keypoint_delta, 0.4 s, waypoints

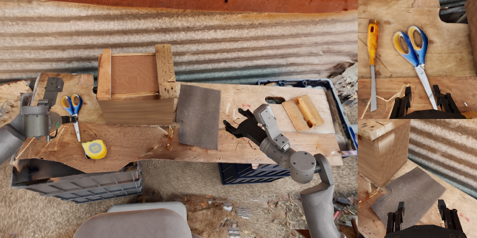R 265 681 313, -48 47 75, 78 -17 60, 59. L -309 821 339, -2 90 43, 100 0 5, 40. Camera 889, 11 91 40, 99 -12 0

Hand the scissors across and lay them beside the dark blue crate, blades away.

R500500500504499503496500497 L517540531472500512471500474
